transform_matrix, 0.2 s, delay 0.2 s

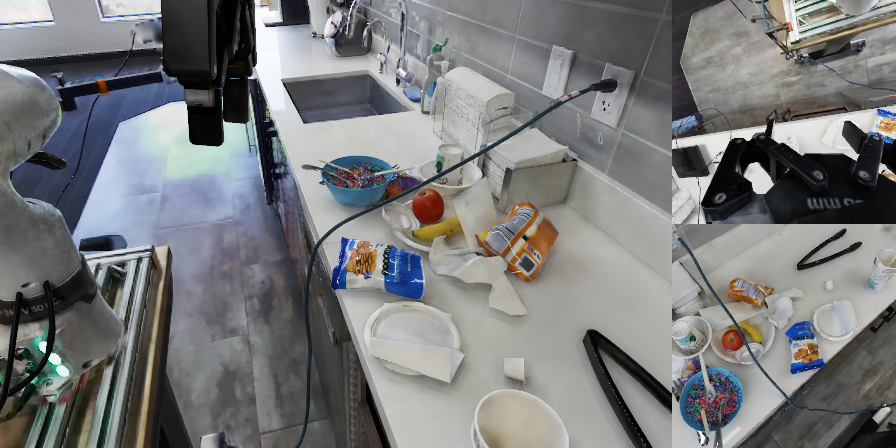R 283 -198 431, -13 -19 -97, 23 95 -21, 89. Camera 299 -532 564, 17 81 -56, 97 -23 -3
matrix: -0.965 0.227 -0.131 0.283 0.249 0.950 -0.186 -0.198 0.082 -0.212 -0.974 0.431; gripper: 0.089

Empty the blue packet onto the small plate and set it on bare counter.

matrix: -0.960 0.260 -0.108 0.308 0.275 0.946 -0.171 -0.169 0.058 -0.193 -0.979 0.401
